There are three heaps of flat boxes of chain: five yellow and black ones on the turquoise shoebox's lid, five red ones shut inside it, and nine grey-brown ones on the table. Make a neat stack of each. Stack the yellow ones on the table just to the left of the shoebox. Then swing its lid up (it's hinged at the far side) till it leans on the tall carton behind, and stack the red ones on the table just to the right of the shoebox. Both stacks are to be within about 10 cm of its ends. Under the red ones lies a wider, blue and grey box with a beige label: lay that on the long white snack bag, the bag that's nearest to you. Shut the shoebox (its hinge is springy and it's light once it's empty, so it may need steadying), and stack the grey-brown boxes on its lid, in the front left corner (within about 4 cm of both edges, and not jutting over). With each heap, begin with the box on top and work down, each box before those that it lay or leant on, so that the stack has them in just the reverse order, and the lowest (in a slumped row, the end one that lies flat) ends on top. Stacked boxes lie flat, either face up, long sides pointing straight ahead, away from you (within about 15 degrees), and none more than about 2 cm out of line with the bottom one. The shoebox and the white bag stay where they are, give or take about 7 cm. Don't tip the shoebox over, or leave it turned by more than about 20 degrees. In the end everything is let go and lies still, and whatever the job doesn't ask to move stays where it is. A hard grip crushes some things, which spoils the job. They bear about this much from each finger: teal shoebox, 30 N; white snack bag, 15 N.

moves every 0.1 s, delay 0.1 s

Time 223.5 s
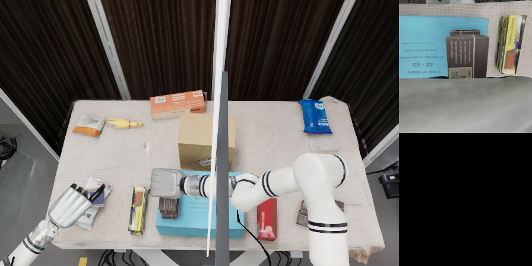C561 R471744340500600499400500505047e556650315 L413744337535576555568439540088e389700251

R499508501
R499506501
R499506502
R499506501
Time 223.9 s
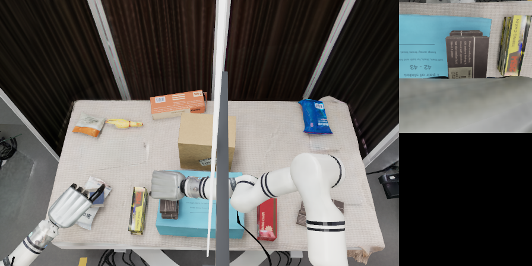C561 R471749339501600499400501504047e555654316 L413744337535576555568439540088e389700251

R499506501
R499506501
R499504502
R500501502
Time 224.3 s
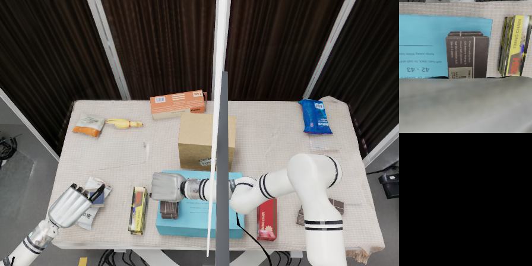C561 R471751339501600499400501504047e555656317 L413744337535576555568439540088e389700251

hold
hold
hold
R500500501500500501524
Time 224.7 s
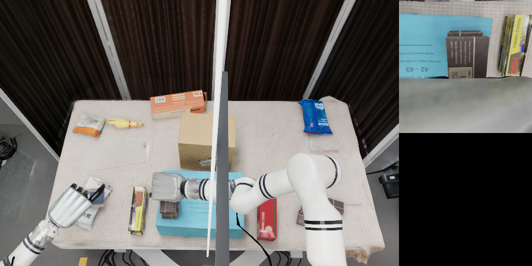C561 R471751340500600500400500504047e555656317 L413744337535576555568439540088e389700251

R500500501500500501524
R500500500500500500515
R499499499500500500505
hold
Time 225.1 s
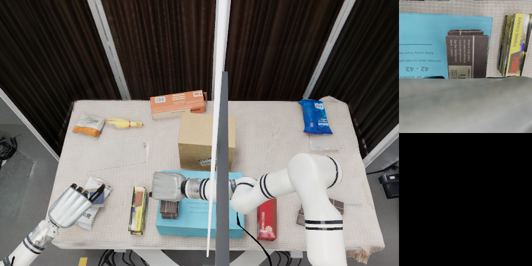C561 R471751340500600499400500504060e555656317 L413744337535576555568439540088e389700251

hold
hold
R502486501500501500510
R504472502500503500510
R515477506500508499507
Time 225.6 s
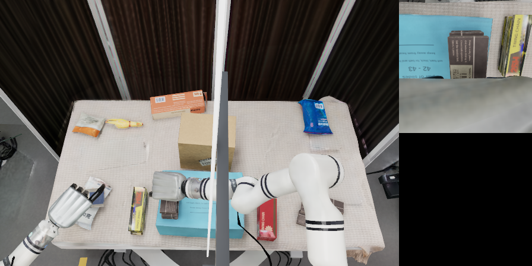C561 R472746340500600499400500506066e556653316 L413744337535576555568439540088e389700251

R528490509499512499500
R536500511497514498500
R535499512498514499500
R534499511498514499500
